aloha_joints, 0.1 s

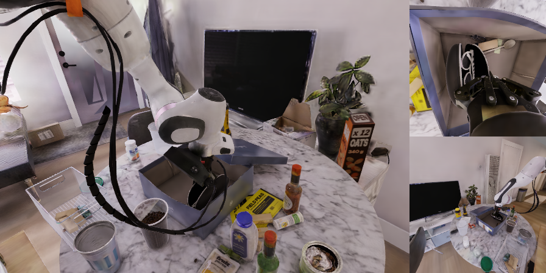R joints -5 33 2 -119 30 150 -30, 577 6 82, 2 27 -96, 0 96 27, 6. Camera 160 -420 578, 66 59 -47, 64 -77 -7
[-0.087, 0.572, 0.039, -2.071, 0.532, 2.614, -0.524, 0.06]

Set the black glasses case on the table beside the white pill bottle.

[0.011, 0.524, 0.023, -2.064, 0.485, 2.576, -0.381, 0.01]
